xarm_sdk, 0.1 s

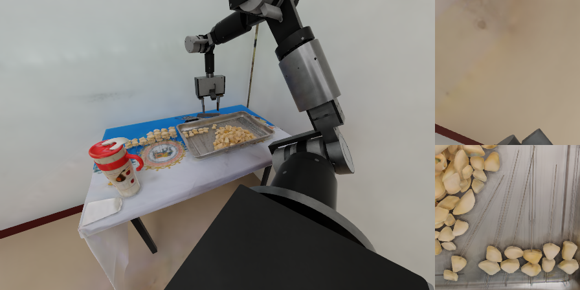R 569 -647 244, 0 0 -100, 52 86 0, 74. L 415 539 304, -2 -1 -100, -100 0 2, 74. Base. Head -55 36. Camera 105 -46 556, 46 -67 -59, -82 -57 0
right.set_servo_cartesian([568.7, -647.3, 244.0, -179.9, 0.0, 148.8])
right.set_gripper_position(850)
left.set_servo_cartesian([415.4, 538.9, 303.7, 178.8, -0.8, -89.8])
left.set_gripper_position(850)
base.move(0.0, 0.0, 0.0)
head.move(-55.0, 35.5)

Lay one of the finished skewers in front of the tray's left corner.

right.set_servo_cartesian([569.6, -649.0, 242.8, -179.8, 0.0, 148.5])
left.set_servo_cartesian([415.3, 538.9, 303.8, 178.8, -0.8, -89.8])
base.move(-0.1, 0.0, 0.0)
head.move(-54.9, 35.5)
